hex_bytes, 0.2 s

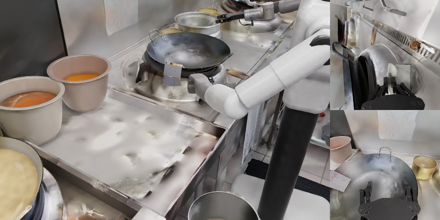R 288 529 1641, -94 24 24, 25 2 97, 70. L 237 754 1303, 40 46 79, 1 86 -51, 9. Camera 875, 0 56 83, 100 0 0

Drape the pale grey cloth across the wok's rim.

80080080080080080006680D7DF7EE81D8277C1FFF
